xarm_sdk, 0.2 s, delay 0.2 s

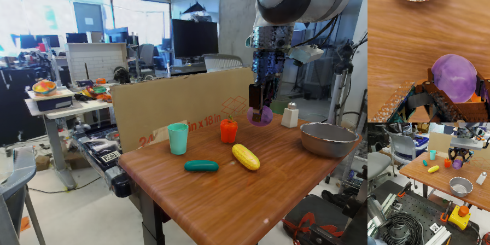R 591 -52 70, 2 -1 -100, -25 97 -2, 51. Camera 275 431 253, 76 -55 -35, -59 -81 -1
arm.set_servo_cartesian([591.0, -51.5, 69.9, -179.0, 1.1, -165.6])
arm.set_gripper_position(490)

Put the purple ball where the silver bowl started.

arm.set_servo_cartesian([649.5, -52.2, 66.2, -179.9, -0.1, -174.0])
arm.set_gripper_position(101)
